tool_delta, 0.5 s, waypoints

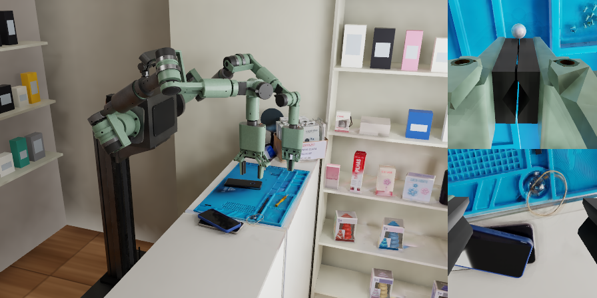R 103 634 1463, 1 100 -1, 85 -1 -52, 60. L 310 764 1844, 0 100 -1, 89 0 -46, 1. Camera 804, 0 34 94, 100 0 0

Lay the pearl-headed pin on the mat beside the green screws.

R500501500500500500502 L503503506500501497499
